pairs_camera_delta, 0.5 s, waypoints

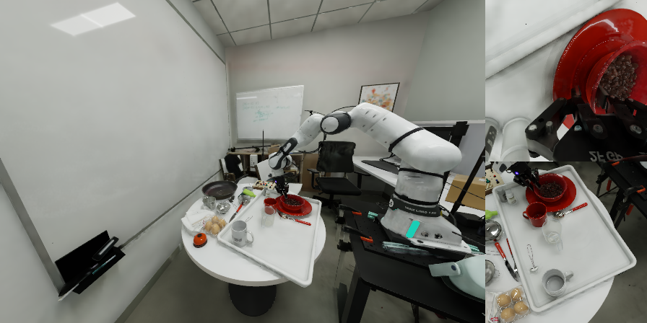R 314 270 1030, 23 97 -10, 45 -20 -87, 32. Camera 585, -3 -97 -26

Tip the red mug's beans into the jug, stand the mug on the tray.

position x=-17 y=-53 z=-13 rotation rx=-2.4 ry=-8.2 rz=+6.6
